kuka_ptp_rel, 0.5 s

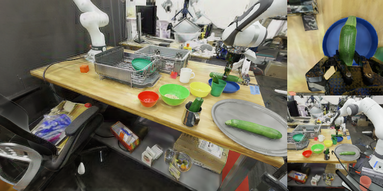R joints -17 60 -12 -75 17 136 -68, 672 -323 61, 3 -1 -100, -53 85 -2, 42. Camera 186 519 444, 74 -39 -55, -45 -89 2

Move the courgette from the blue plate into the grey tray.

PTP_REL {A1 -0.10, A2 -0.12, A3 0.06, A4 -0.08, A5 0.14, A6 -0.06, A7 0.03}
GRIP(1.1)
